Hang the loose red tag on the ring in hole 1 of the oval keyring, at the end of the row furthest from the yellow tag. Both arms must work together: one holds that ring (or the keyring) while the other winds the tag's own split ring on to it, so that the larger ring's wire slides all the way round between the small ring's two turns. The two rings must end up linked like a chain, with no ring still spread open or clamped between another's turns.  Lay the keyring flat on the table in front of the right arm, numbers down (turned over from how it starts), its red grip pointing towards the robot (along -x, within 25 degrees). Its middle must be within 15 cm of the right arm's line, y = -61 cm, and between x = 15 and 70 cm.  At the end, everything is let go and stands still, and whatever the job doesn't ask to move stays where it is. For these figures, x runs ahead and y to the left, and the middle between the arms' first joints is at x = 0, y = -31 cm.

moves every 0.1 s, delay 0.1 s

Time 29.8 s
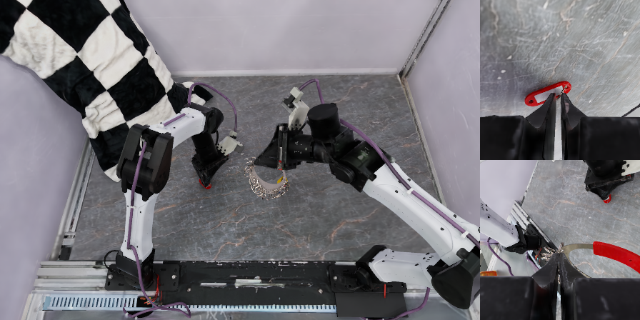C560 R503666350418544536557568546002 L466735365519594470557465426004

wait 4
L500499502
L500499502
L500499502
L500499502
L500499502
L500499502
L500499502
L500498502
L500499502
L500499500503499507498
L500499498504498514498
L500498498506497521498
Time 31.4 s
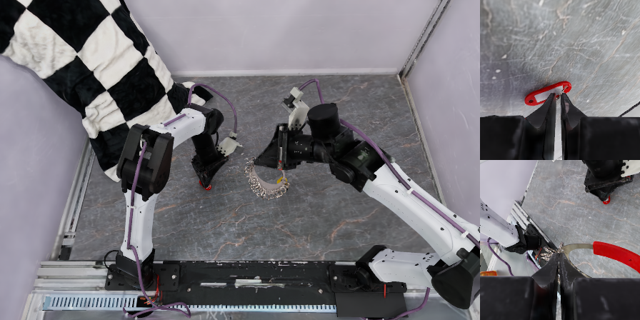C560 R503666350418544536557568546002 L466735364518594469558465427004

L499498501508496524498
L498498506511495525498
L497497509513493524498
L497498510515493524498
L497497510516493524498
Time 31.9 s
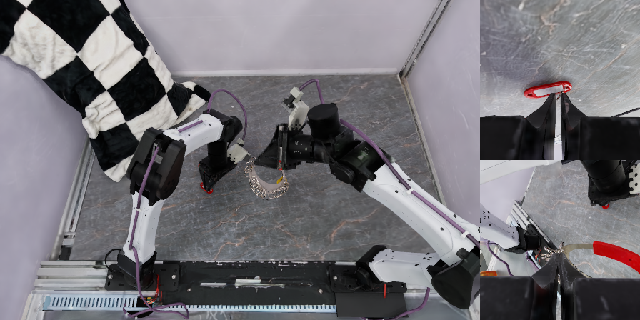C560 R503666350418544536557568546002 L468735361495597476565484425004

L497498510518493523498
L498498510520493521498
L498498509521493520498
L497498509522493519498
L496498508523493518498
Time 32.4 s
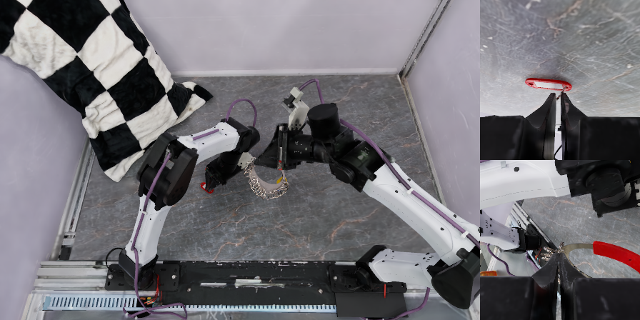C560 R503666350418544536557568546002 L468734361469595493567517428004

L496499507525494517498
L496499507526494515498
L498499508527495514498
L500499509521495508498
L501500510516495503498
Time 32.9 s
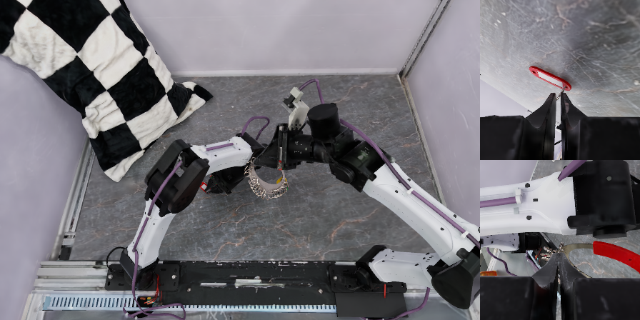C560 R503666350418544536557568546002 L467734360449585515561547437004

L501500511510495500514
L501500510508496499511
L502500509506497499509
L499498506504498501500
L497496505503499502500
